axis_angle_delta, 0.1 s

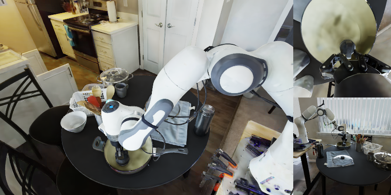R 593 321 82, 0 0 -100, -79 62 0, 49. Camera 204 552 830, 50 -58 -65, -76 -65 -1

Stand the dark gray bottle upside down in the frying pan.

position: -0.3 -1.2 3.8; rotation: 0.09 0.74 -0.67 2.4; gripper: 5.3
